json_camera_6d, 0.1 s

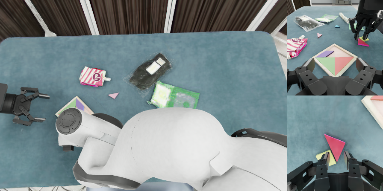R -180 185 796, 1 37 93, -10 -92 37, 31. L -384 50 785, 89 16 42, 1 93 -38, 85. Camera 833, 0 -37 -93
{"right": {"position": [-0.180, 0.185, 0.796], "rotation": [-0.995, 0.095, -0.027, -0.098, -0.922, 0.373], "gripper": 0.031}, "left": {"position": [-0.384, 0.050, 0.785], "rotation": [0.446, -0.340, -0.828, 0.006, 0.926, -0.378], "gripper": 0.085}}

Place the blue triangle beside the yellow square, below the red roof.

{"right": {"position": [-0.180, 0.185, 0.794], "rotation": [-0.994, 0.103, -0.030, -0.107, -0.921, 0.374], "gripper": 0.037}, "left": {"position": [-0.383, 0.050, 0.785], "rotation": [0.446, -0.341, -0.828, 0.006, 0.926, -0.378], "gripper": 0.085}}
